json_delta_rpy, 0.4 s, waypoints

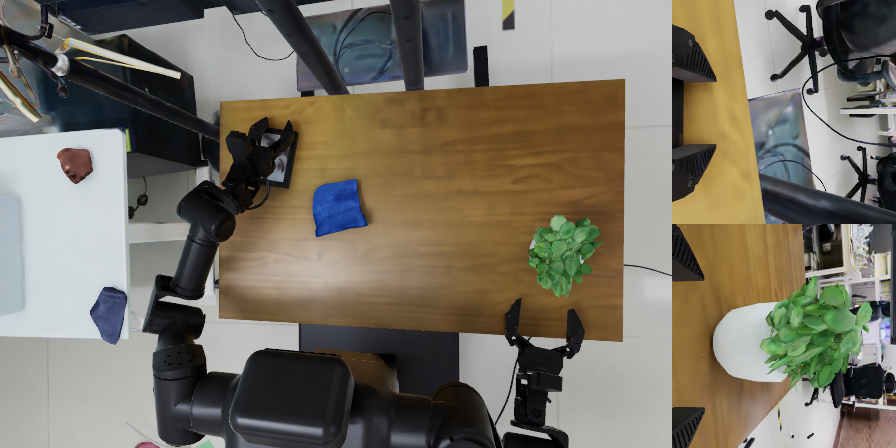R 143 -449 42, 93 -16 -34, -17 -99 0, 108. L 575 215 22, 76 -14 -63, -17 -98 0, 60. Camera 310 -182 1126, 0 21 -98, 1 -98 -21

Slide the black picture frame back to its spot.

{"right": {"rotation": {"roll": 0.0, "pitch": 0.0, "yaw": 0.1}}, "left": {"position": {"x": -116.1, "y": 16.5, "z": -3.1}, "rotation": {"roll": 0.1, "pitch": 0.6, "yaw": -3.3}}}
